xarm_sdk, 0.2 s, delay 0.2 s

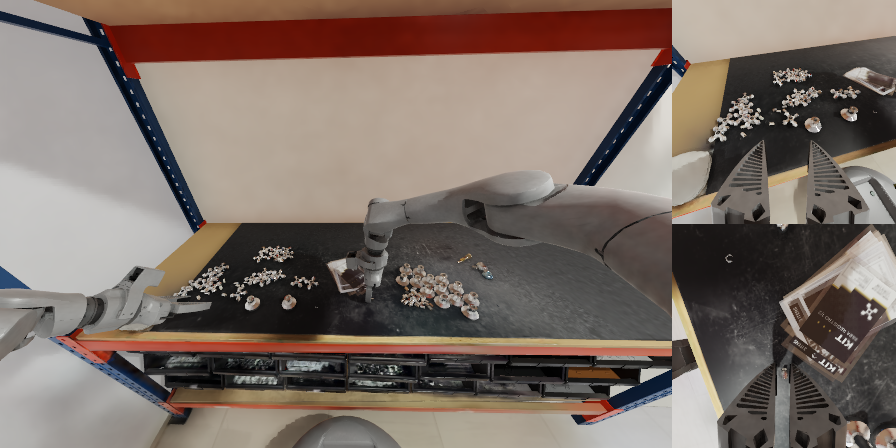R 541 -83 20, -1 0 -100, 96 -29 -1, 22. L 428 494 137, 62 -17 -76, -26 -97 0, 75. Base. Camera 59 26 665, 85 3 -53, 2 -100 -2
right.set_servo_cartesian([541.3, -83.4, 19.6, -179.2, 0.0, 73.4])
right.set_gripper_position(155)
left.set_servo_cartesian([428.1, 493.9, 136.9, 179.9, -40.2, -15.0])
left.set_gripper_position(535)
base.move(0.0, 0.0, 0.0)

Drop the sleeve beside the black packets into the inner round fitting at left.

right.set_servo_cartesian([543.5, -85.6, 21.0, -179.6, 0.3, 73.5])
right.set_gripper_position(160)
left.set_servo_cartesian([428.2, 493.9, 136.8, 179.8, -40.2, -14.9])
